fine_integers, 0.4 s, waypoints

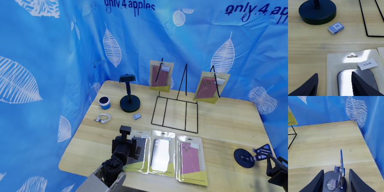R 336 -434 149, 93 -20 -32, -25 -96 -12, 35. L 456 132 64, 83 -15 -54, -19 -98 -1, 47. Base. Camera 159 60 708, 66 0 -75, 1 -100 0
33582,-43442,14854,24795,-4202,18001,3546,45616,13227,6412,26739,-2562,14652,4660,0,0,0

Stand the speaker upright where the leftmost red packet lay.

33581,-43437,14851,24797,-4188,18014,3606,50348,16883,6883,26787,-1774,15371,5452,-3,2,-2
